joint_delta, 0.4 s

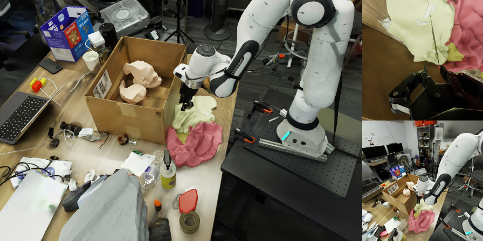R joints 15 11 6 -146 -14 172 -14, 479 207 162, 24 10 -96, -72 68 -11, 39. Camera -11 924 1141, 35 -51 -78, -82 -57 0

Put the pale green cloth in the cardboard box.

R566577429529445555560501
